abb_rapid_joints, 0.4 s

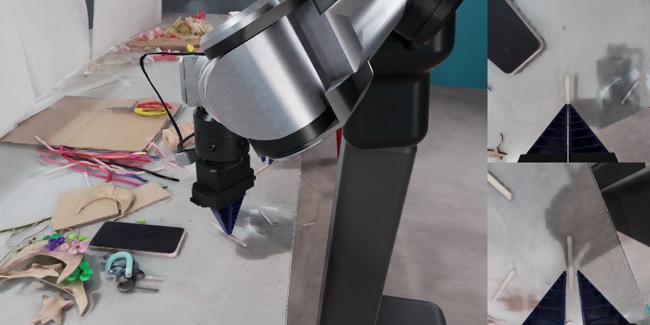R joints -55 -37 74 -131 -48 94 129, 178 -47 20, 0 0 -100, -89 46 0, 18. L joints -40 77 -59 -136 61 78 53, 210 251 39, 0 0 -100, -56 -83 0, 4. Camera 71 831 520, 16 -85 -50, -98 -19 0
T_ROB_R: MoveAbsJ [-54.6,-36.9,74.4,-131.1,-47.6,94.0,128.6], vmax, fine, tool0;
T_ROB_R: g_MoveTo 18.2;
T_ROB_L: MoveAbsJ [-39.6,77.1,-58.7,-135.6,61.5,78.2,52.6], vmax, fine, tool0;
T_ROB_L: g_MoveTo 4.1;

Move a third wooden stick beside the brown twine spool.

T_ROB_R: MoveAbsJ [-56.7,-37.8,77.6,-129.9,-47.8,90.4,129.7], vmax, fine, tool0;
T_ROB_R: g_MoveTo 0.0;
T_ROB_L: g_MoveTo 0.0;
